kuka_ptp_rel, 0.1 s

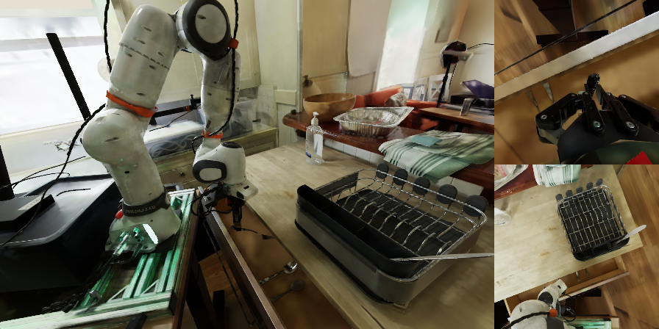R joints 13 35 9 -164 21 196 6, 255 81 -69, -7 -3 -100, 9 100 -3, 20. Camera 282 -537 497, 6 90 -44, 99 -11 -11

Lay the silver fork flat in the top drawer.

PTP_REL {A1 0.32, A2 2.63, A3 -0.81, A4 1.03, A5 -1.97, A6 2.23, A7 -2.34}
GRIP(0.0)
